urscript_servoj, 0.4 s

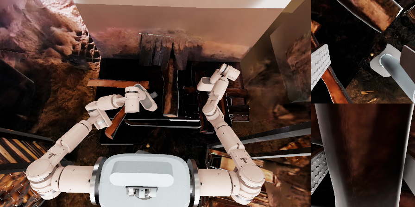R joints -37 98 143 -48 -42 92 -30, 557 -382 73, -10 9 -99, 0 -100 -9, 75. L joints -143 -109 155 -95 -39 110 -33, 411 -6 274, 17 -24 -95, -82 -57 0, 82. Camera 76 -30 1238, 32 0 -95, 2 -100 1
servoj([-0.6438, 1.7037, 2.4905, -0.8357, -0.7271, 1.6137, -0.5235]) # right
rq_move(20) # right
servoj([-2.4941, -1.8951, 2.7020, -1.6653, -0.6887, 1.9224, -0.5729]) # left
rq_move(0) # left

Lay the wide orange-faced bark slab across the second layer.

servoj([-0.6577, 1.6828, 2.4342, -0.8291, -0.6693, 1.6290, -0.5054]) # right
rq_move(149) # right
